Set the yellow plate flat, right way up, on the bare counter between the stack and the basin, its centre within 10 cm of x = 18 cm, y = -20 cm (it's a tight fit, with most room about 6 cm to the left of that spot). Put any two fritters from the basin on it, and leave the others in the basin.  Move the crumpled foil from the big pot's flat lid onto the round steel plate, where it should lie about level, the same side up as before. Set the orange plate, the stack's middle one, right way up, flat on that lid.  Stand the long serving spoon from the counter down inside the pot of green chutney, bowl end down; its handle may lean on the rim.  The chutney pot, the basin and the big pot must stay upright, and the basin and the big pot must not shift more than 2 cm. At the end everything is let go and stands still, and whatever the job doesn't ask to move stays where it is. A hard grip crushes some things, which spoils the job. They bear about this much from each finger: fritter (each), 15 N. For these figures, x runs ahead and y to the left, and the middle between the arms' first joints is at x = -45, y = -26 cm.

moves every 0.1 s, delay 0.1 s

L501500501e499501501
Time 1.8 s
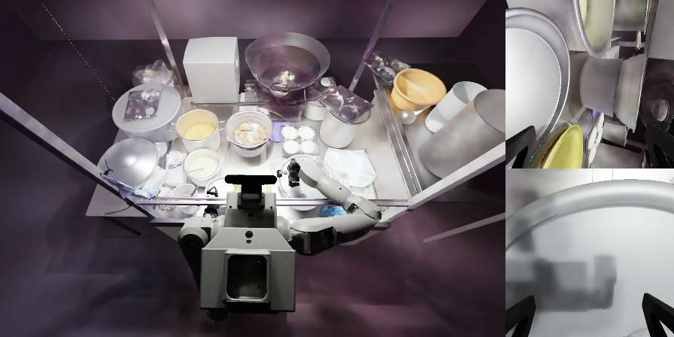C561 R556834409499600502502498600089e632779331 L432835392502538593503407538090e459809237

R500501498 L504500505501502501500e499503504
R500501498 L507500510501503503500e497506507
L511501514501505504500e494509510
L515500520502508505500e491512514
L517500523503509507500e489514518
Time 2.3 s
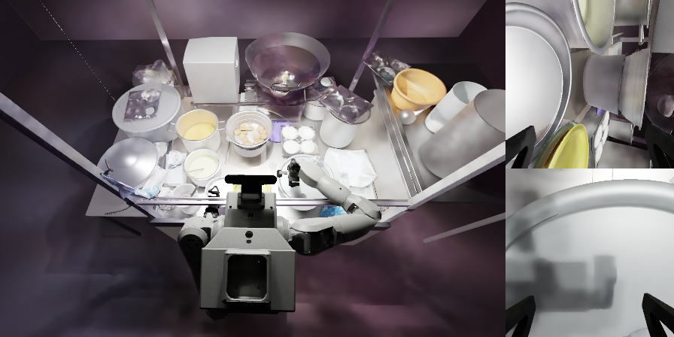C561 R556834409499600502502498600089e632779331 L435837394504539592510408538090e458810239

L520501526503510509500e488515520
L523502528503511510500e486517523
L522502531503512511500e484518526
L523502532502513512500e482519529
L524501533503514513500e482518532
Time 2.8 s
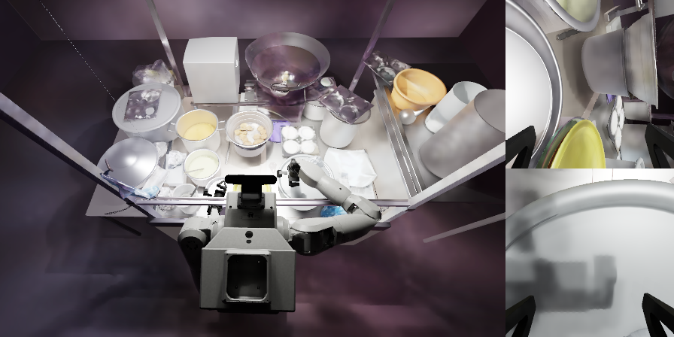C561 R556834409499600502502498600089e632779331 L444839405514538592533411532090e451817248

L525502534503515515500e481518533
L523504534503514516500e480517535
L522503534502514517500e479516537
L520503534502515518500e478515539
L518504534502514518500e478513540
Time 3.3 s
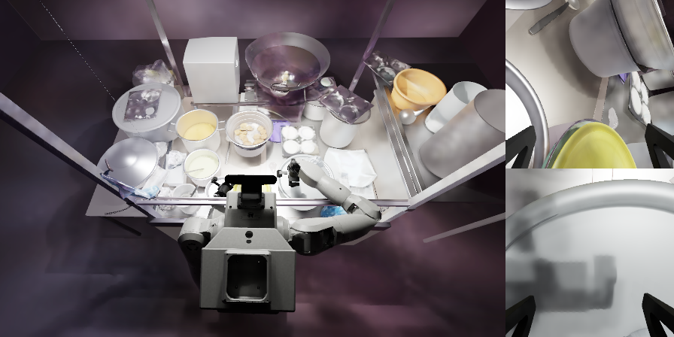C561 R556834409499600502502498600089e632779331 L456843420525541588564425517090e442825263

L514505534502513519500e478511540
L512505532502513519500e478509540
L508504532502512520500e478507539
L504504532501511520500e479505539
L501503531501510519500e480504539
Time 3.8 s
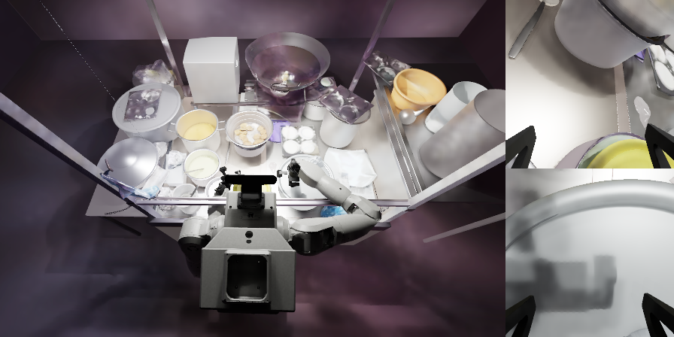C561 R556834409499600502502498600089e632779331 L461848434527549583588452499090e432829281

L498502530501509519500e481502537
L495502528501508518500e481500534
L493501526501507517500e483499532
L492500524501506516500e484498530
L491500522500505515500e486498528
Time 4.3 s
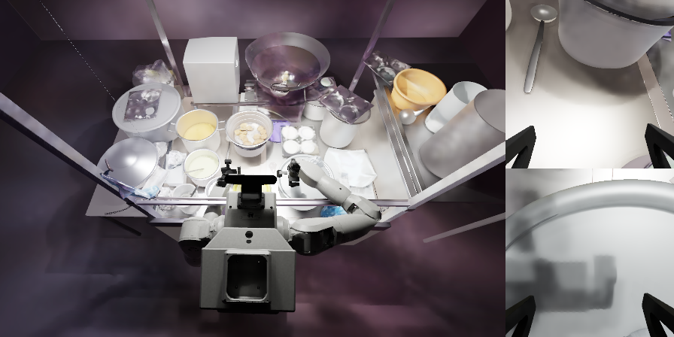C561 R556834409499600502502498600089e632779331 L459850446521555581598484486090e423830296

L492499520500504513500e488497525
L492498518500503511500e490497521
L494497515500503508500e492498518
L496497511500502505500e495498513
L498498507500501503500e497499509
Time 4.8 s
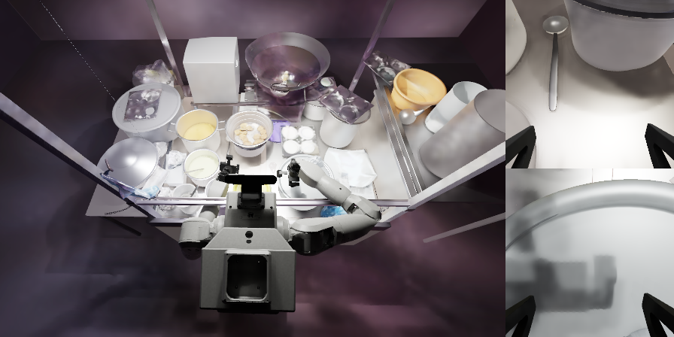C561 R556834409499600502502498600089e632779331 L454851454513559580598504481090e418829306

L502499504e499500505
L503500502
L503499502
L503498502
L503498502
L502499502
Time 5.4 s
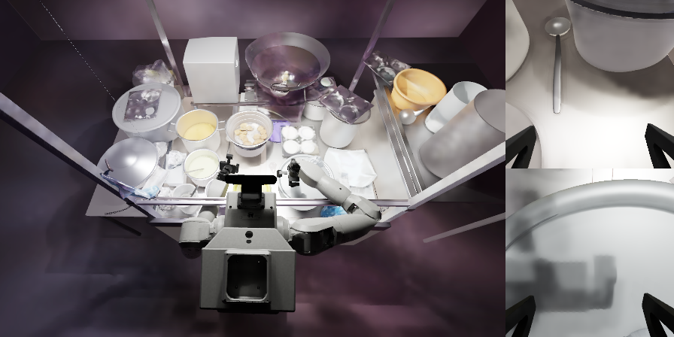C561 R556834409499600502502498600089e632779331 L454851455513559580598506480090e417828307

L502500501
hold
hold
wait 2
L499505504499498501460
L498510508498497501460
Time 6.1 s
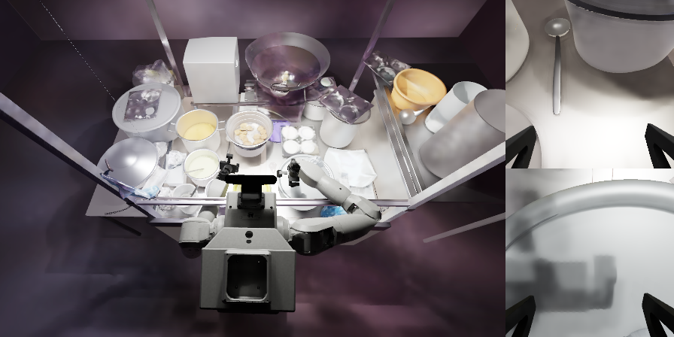C561 R556834409499600502502498600089e632779331 L454851455512559580598506480082e418828308

L497518514496494501460
L496522518496492501481
L496526522495491502500
L496526524495491502500e519498528
L495520521496492501500e513497525
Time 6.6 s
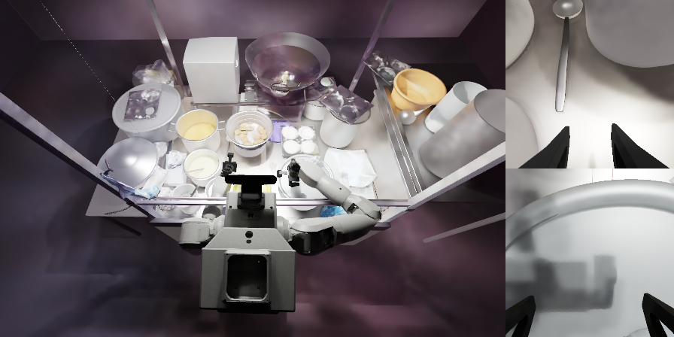C561 R556834409499600502502498600089e632779331 L452862462501565576599509491034e426829315

L493519521496493501500
L490523522495492502500
L493522520496493501500
L493515520497493500500
L490513518497494501500
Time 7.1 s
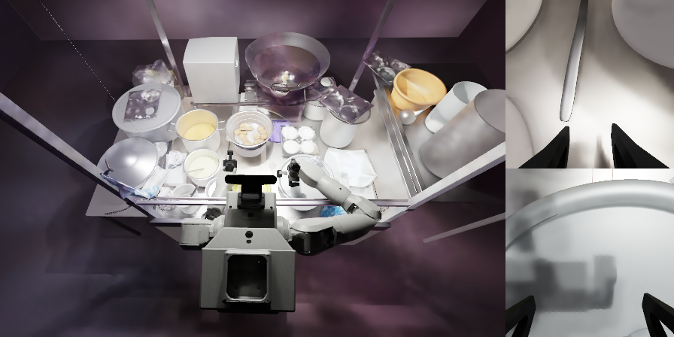C561 R556834409499600502502498600089e632779331 L448874471490572569599512503034e433827328

L490512517497495501500
L493508513498496500500
L493506510499497500500
L494505509499497500500e497495512
L494504508e496495511
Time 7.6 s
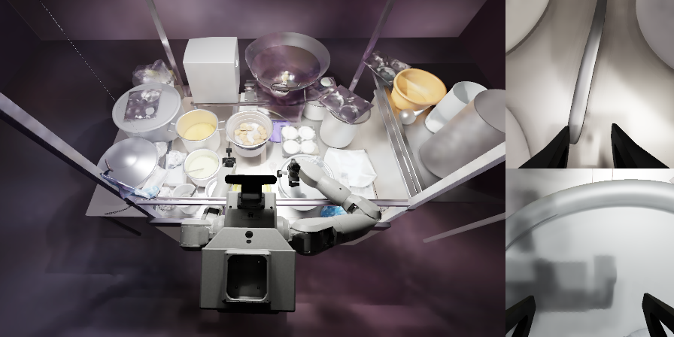C561 R556834409499600502502498600089e632779331 L444880478484575565599513510034e437824336

L494502507499499501500
L493502507
L493503506499498501500
L493503505
L495502505
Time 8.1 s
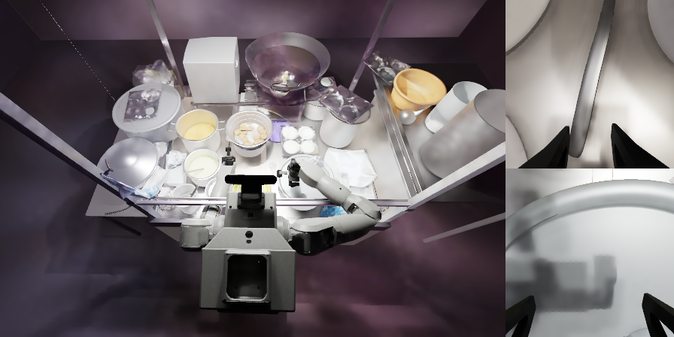C561 R556834409499600502502498600089e632779331 L442882480482576562598515511034e436823340

L498500503
hold
hold
hold
L499501502
L498503503
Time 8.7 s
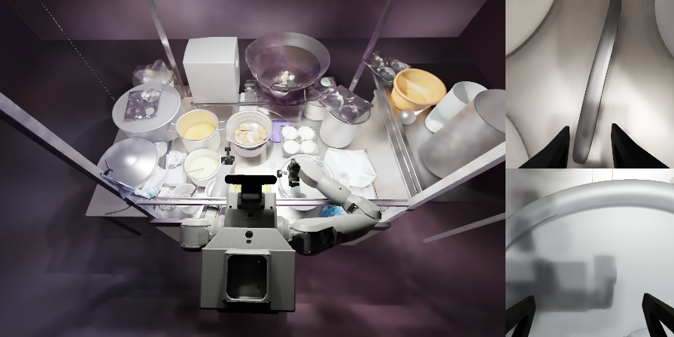C561 R556834409499600502502498600089e632779331 L441882481481576562598515512034e436822342

L498506504
L498507505
L499505504
L499503504
L500504504501500500500
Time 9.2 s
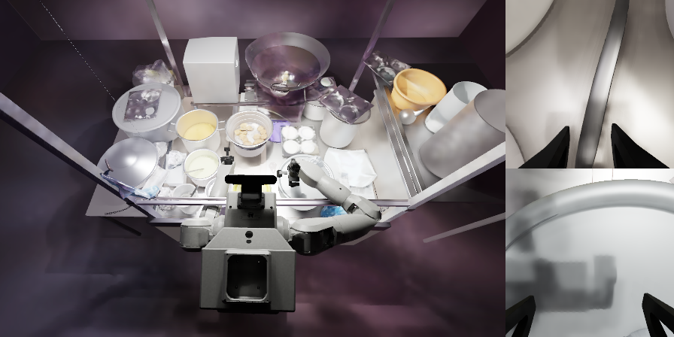C561 R556834409499600502502498600089e632779331 L439885483480576562598515513034e436821344

L499506504
L500507504
L501504503501500500467
L502500502501500500467
L503500500500500500481
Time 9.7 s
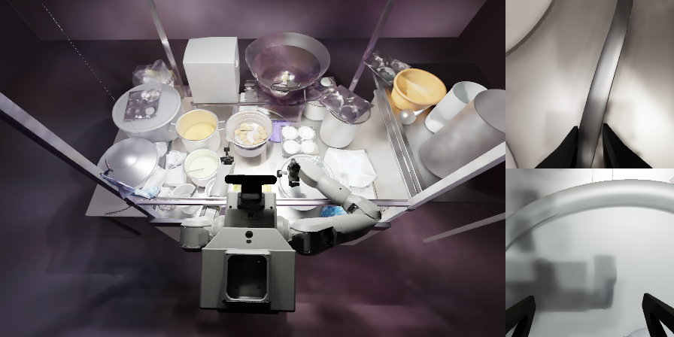C561 R556834409499600502502498600089e632779331 L438887484480575563598515513020e437820345

L503499500500500500482
L502500500500500500482
L502500500500500500482
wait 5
L501497498501498499490
L501494496501496499490
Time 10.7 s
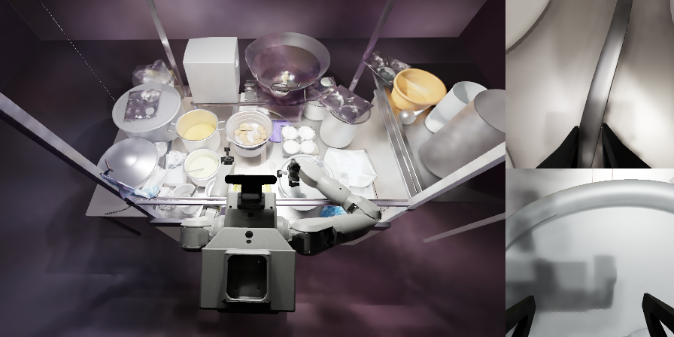C561 R556834409499600502502498600089e632779331 L439887484480575563598515513019e437821345

L505490492501494499490
L506490489501493499490
L510490483501492498490
L512489480501492498490
L513488479501493498490
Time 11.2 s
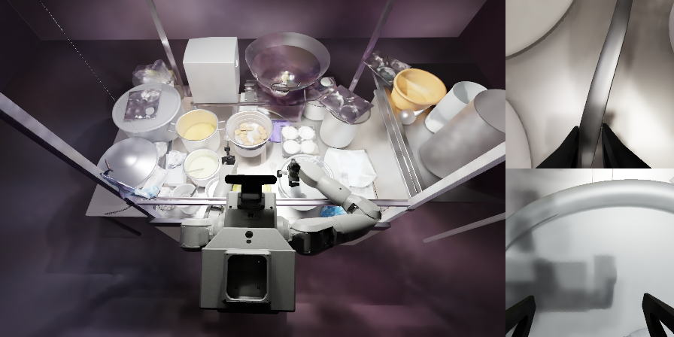C561 R556834409499600502502498600089e632779331 L441880480473573562596514525019e442823340

L512488479501494498490e507508479
L509488478501495498490e504507479
L505487479501495499490
L499493486500496500490
L500500494
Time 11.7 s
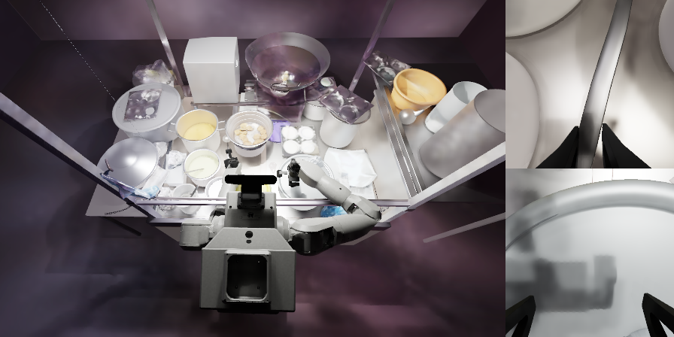C561 R556834409499600502502498600089e632779331 L445874471468573560593511535019e447826331

L501502498
hold
hold
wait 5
L501496493500499499490
L503492486500497497490
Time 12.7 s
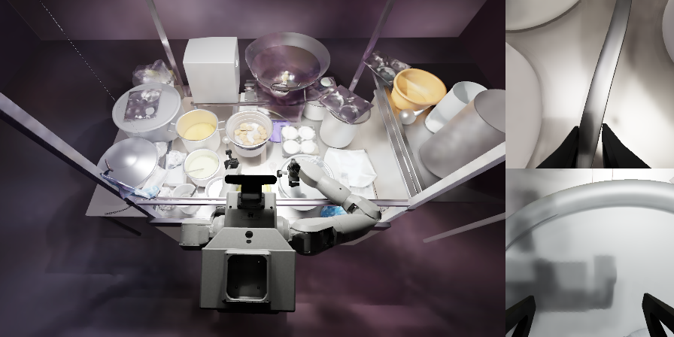C561 R556834409499600502502498600089e632779331 L445874470468574560593511536019e449826329

L505485475500494495490
L507484467500492494490
L510476462505491492490
L511471461510491491490
L507473468514492491490
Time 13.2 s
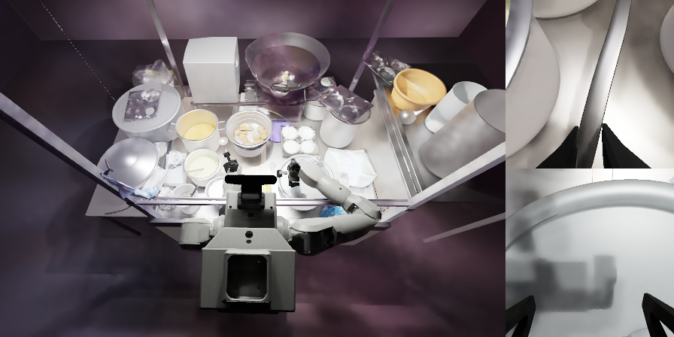C561 R556834409499600502502498600089e632779331 L447862457469573561588499547019e455828317

L504479475514494491490e501504460
L501483482515495491490e496503467
L498483486515495492490
L499485490514494491490
L500488492513494490490
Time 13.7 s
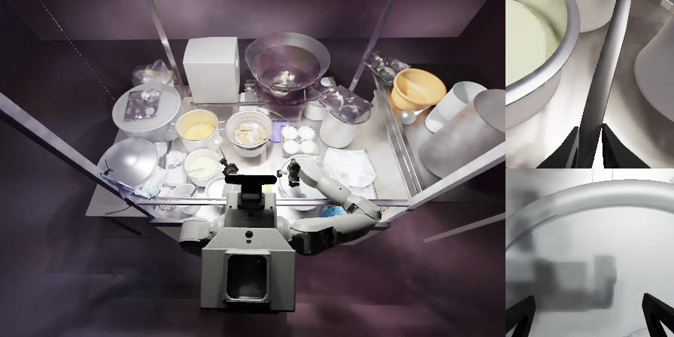C561 R556834409499600502502498600089e632779331 L448851448472560575581472552019e457829300

L501490494512493488490e494501484
L500490495512493487490e489502487
L497492498511494488490
L495493499510493487490
L499495500508493485490e495501497
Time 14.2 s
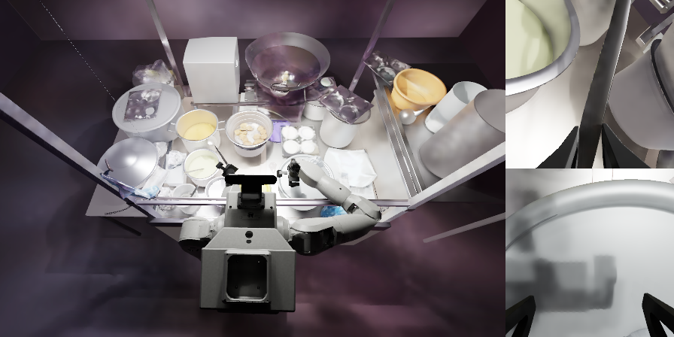C561 R556834409499600502502498600089e632779331 L448845446475549584565444552019e456829293

L503493502508493484490e489502499
L499493504508494486490
L492493504508492486490
L498494505507492485490e495501503
L504494506507493484490e488502504
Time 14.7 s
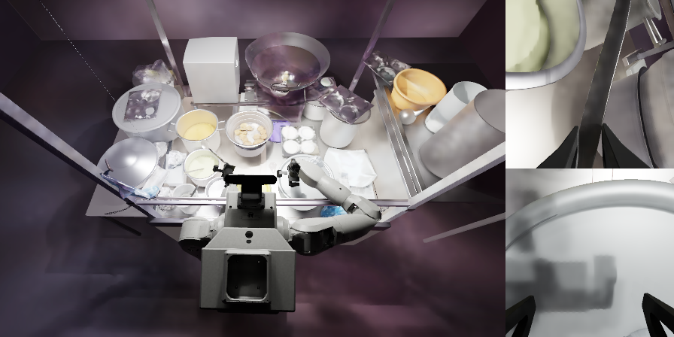C561 R556834409499600502502498600089e632779331 L446843447476544586538422550019e457829293

L499495507507494486490
L490493509508492486490
L496494509507492484490e497501508
L503495510506492483490e492502510
L497495512506493486490
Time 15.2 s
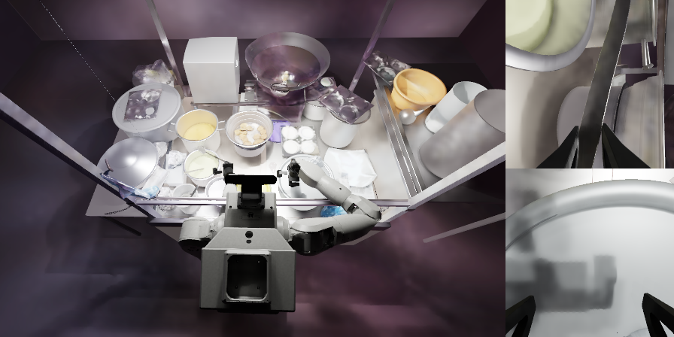C561 R556834409499600502502498600089e632779331 L448841450477542588506410544019e457829294

L488495512506490487490
L492497511504490485490e500500514
L499498512504491484490e495501515
L493497514503491486490
L483498513503488487490
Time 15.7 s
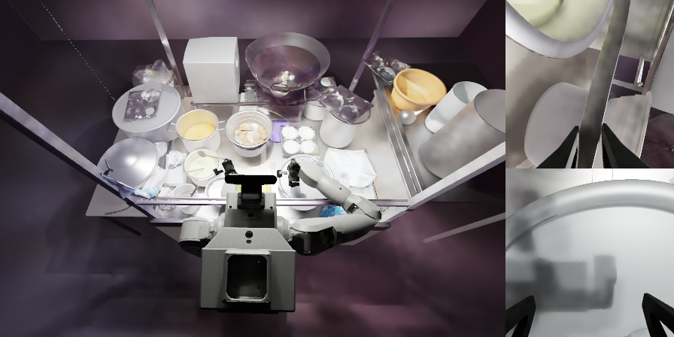C561 R556834409499600502502498600089e632779331 L445841455474543587475410536019e457829300

L488499513502489485490e500499519
L496500514502491484490e493500519
L488499516501491486490
L477499515500488487490
L483499517499489485490e498497527
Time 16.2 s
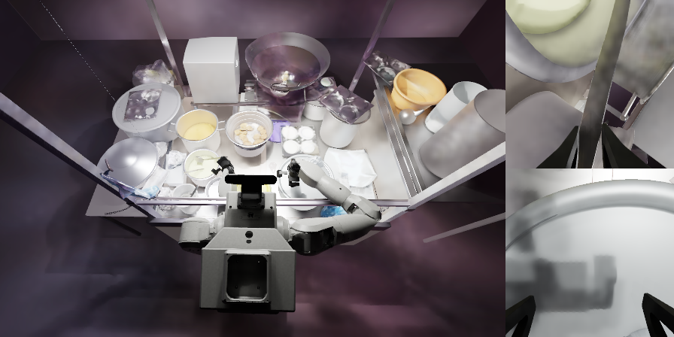C561 R556834409499600502502498600089e632779331 L436842460468550581446421527019e459829309

L493499519499491484490e494497528
L493496515500495492490
L486497512499495495490
L491500512498496494490
L493503512498497493490e493498517
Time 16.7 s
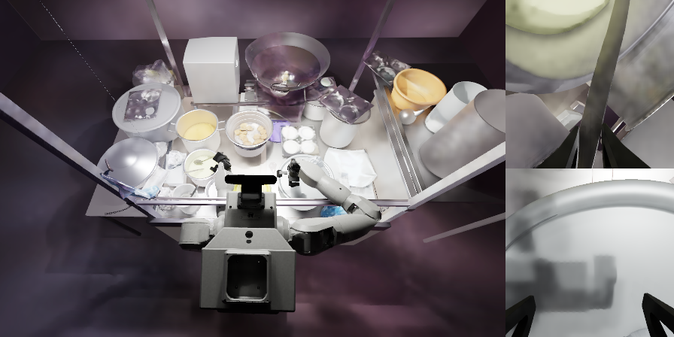C561 R556834409499600502502498600089e632779331 L431842466468558575428433521019e459827319

L497498510500498496490e491499512
L498499508500499498490
L497502507
L501504508500500498490
L500504508
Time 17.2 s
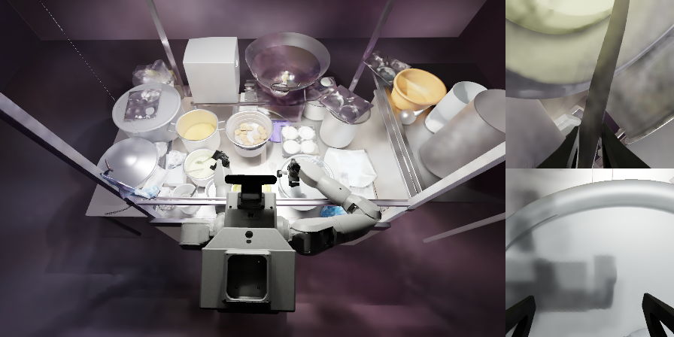C561 R556834409499600502502498600089e632779331 L430844470470562572423439520019e458826324

L500504508500499498490
L501501507
L502498505e496500504
L501498503e494500502
L499499502
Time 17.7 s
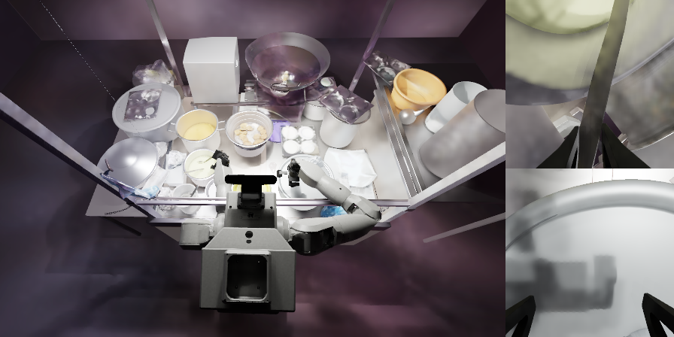C561 R556834409499600502502498600089e632779331 L430846472471563572421441519019e458826326

L499500502
hold
hold
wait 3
L500500500500500500521
L500499500500500500521
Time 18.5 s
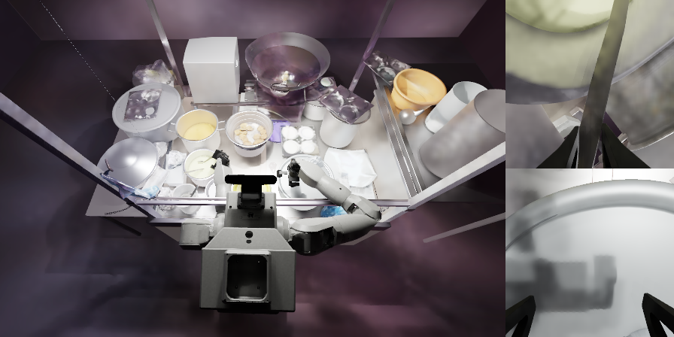C561 R556834409499600502502498600089e632779331 L430846472470563572421441519020e457826326

L500500500500500499518
hold
hold
hold
hold
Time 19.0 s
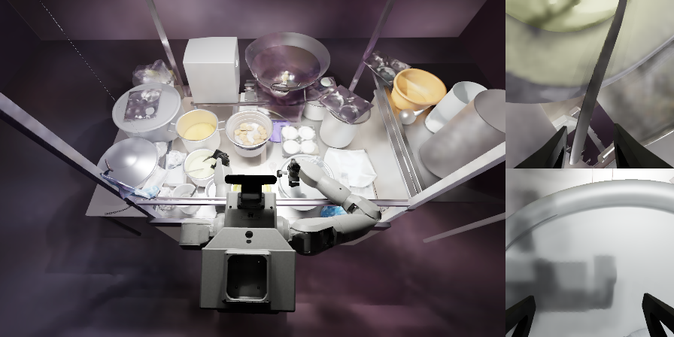C561 R556834409499600502502498600089e632779331 L430846472470563572422441519038e457826326

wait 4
L502497496501502502500
L503494493502503504500
L504490488505505507500
L505493482505506509500
L502499477504508512500
L497500477505509514500
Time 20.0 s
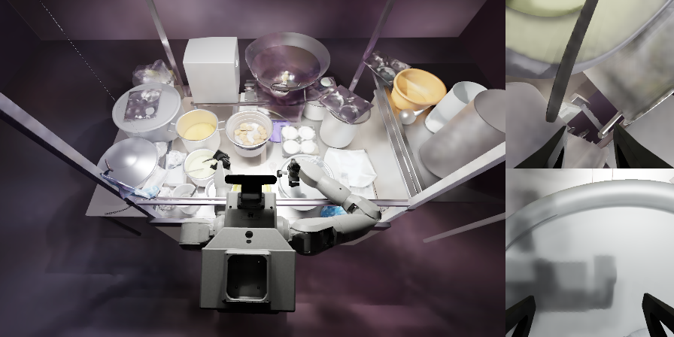C561 R556834409499600502502498600089e632779331 L433840469472554579429433521038e454828319

L494501473505510515500
L495503468504511515500e460507456
L498505462503511514500e460504452
L499506459503511513500
L497506468502507509500
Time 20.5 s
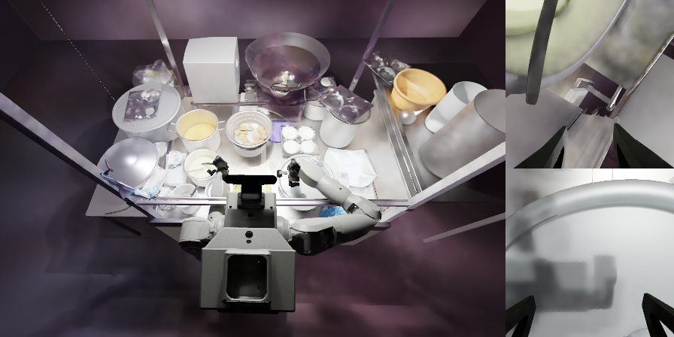C561 R556834409499600502502498600089e632779331 L433838456477539589451416524038e440831300

L500507469502506507500
L505504467503507507500
L506501462505508508500
L501508472501504505500
L500510471500503504500e496494470
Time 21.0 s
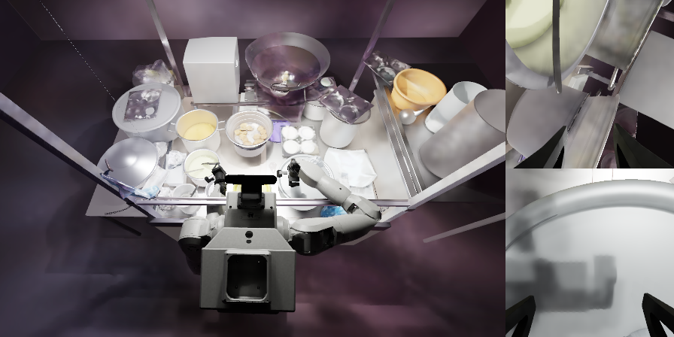C561 R556834409499600502502498600089e632779331 L434838440484530594465409523038e431829282

L502503469502504504500
L503499462504505504500
L500508471500502503500
L496508471499502503500
L496500469502503503500
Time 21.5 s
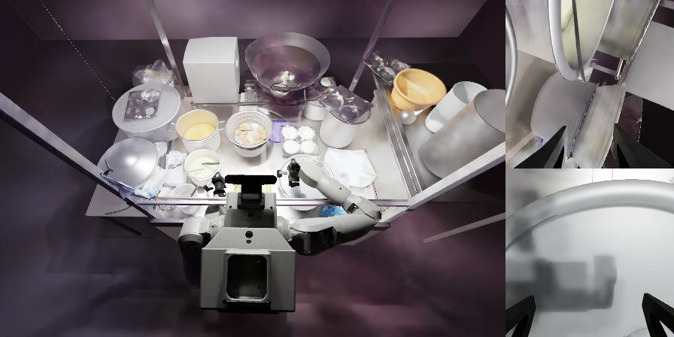C561 R556834409499600502502498600089e632779331 L435841426488527595471407523038e428825266

L495496463504504504500
L495506471500502503500e497488471
L496508471499502502500e499487471
L495500468501502501500
L494496462502503502500
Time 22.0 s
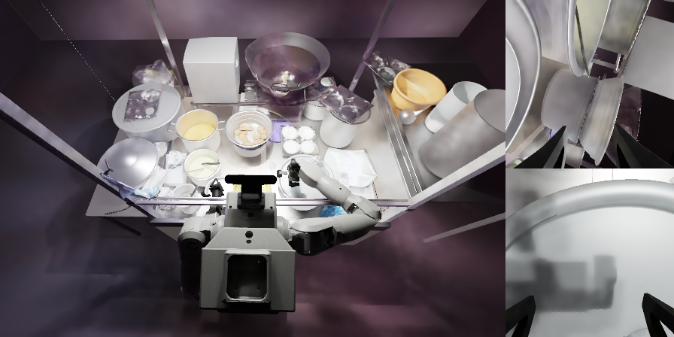C561 R556834409499600502502498600089e632779331 L433839413492522597476405520038e424819253

L495506471
L496506472499502502500
L496500469502503501500
L494497462503503501500
L495506471e499481474
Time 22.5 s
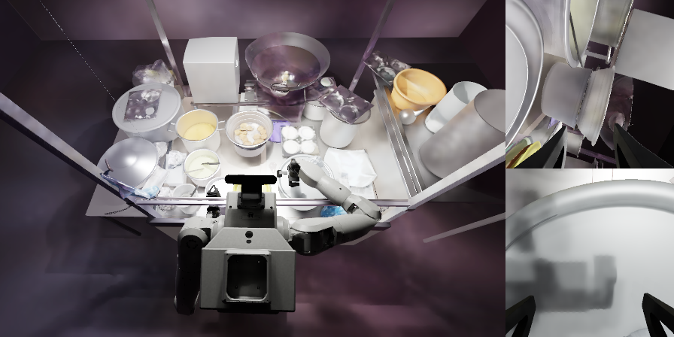C561 R556834409499600502502498600089e632779331 L431836399496518598479404516038e421810239

L497506472499502501500e501481476
L497500469501503502500
L495498464502502502500
L498506470
L498506476499501501500
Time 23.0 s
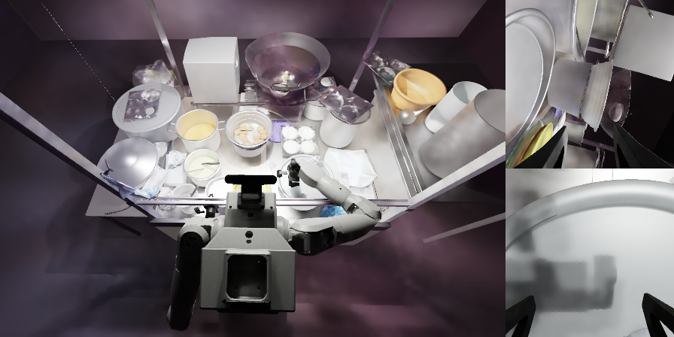C561 R556834409499600502502498600089e632779331 L429837384499517599481403516038e419800226

L498501480501502501500
L498499482e504485486
L498503482500501501500e506487487
L498502485
L499501489500501501500
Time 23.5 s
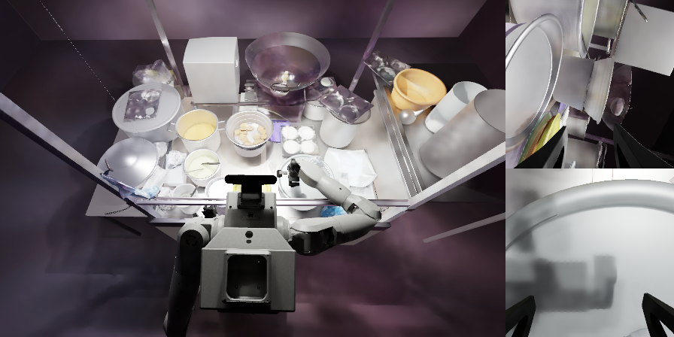C561 R556834409499600502502498600089e632779331 L428838376502515599482403515038e419793220

L498501491
L499500491e507494494
L499501491e509494493
L498501490
L499501493
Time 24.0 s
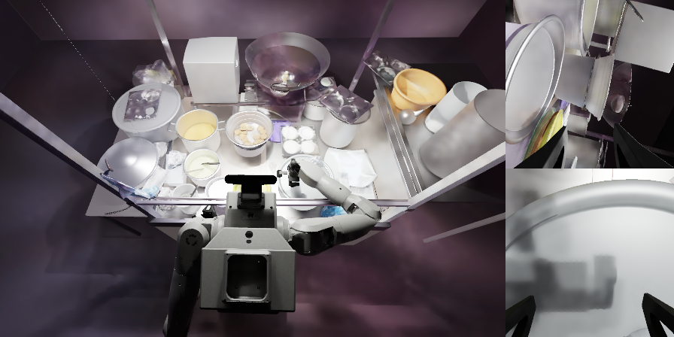C561 R556834409499600502502498600089e632779331 L427837372503515599483403515038e420790217

L499501496
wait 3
Re500500500
R501500502500499500500e500499501
R502499503500497500500e501497503
R503498504499496500500e501495504
R505497508500496499500e501494506
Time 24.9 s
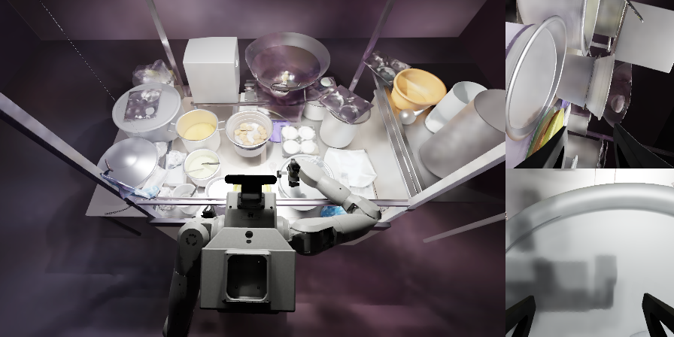C561 R556834409499600501499499600089e632778331 L427838371503515599483403515038e421789216

R507495511500495499500e502492507
R507495511500493500500e503490508
R508494512500493500500e503489508
R511493513500493499500e503487508
R511491515500492499500e503487510
